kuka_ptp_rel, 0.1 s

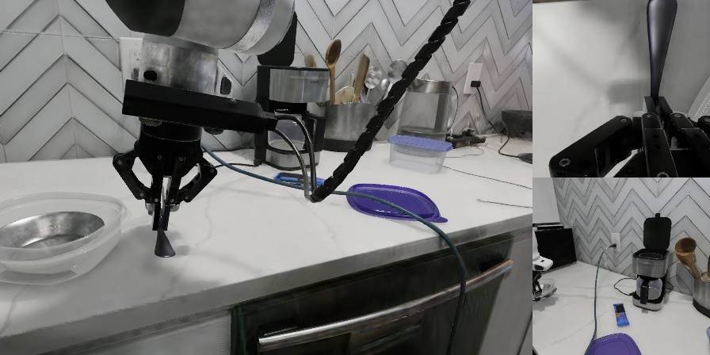R joints 22 -6 -1 -136 10 135 26, 465 203 52, 2 15 -99, 21 97 15, 7. Camera 44 316 254, 79 -52 -31, -54 -84 5

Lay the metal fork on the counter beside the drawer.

PTP_REL {A1 -0.18, A2 0.02, A3 0.15, A4 0.06, A5 -0.04, A6 -0.15, A7 0.00}
GRIP(0.0)
